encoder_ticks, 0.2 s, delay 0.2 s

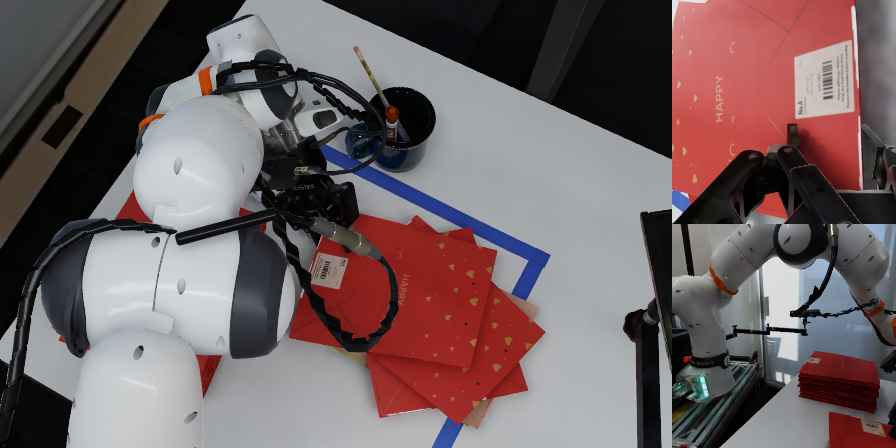R joints -1 53 1 -81 -29 94 33, 550 -122 42, -57 -47 -68, 14 76 -63, 46. Camera 50 -183 1251, 40 5 -91, 12 -99 0
2036,2649,2064,1124,1715,3117,2424,46

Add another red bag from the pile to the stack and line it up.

2035,2644,2064,1108,1702,3139,2411,0
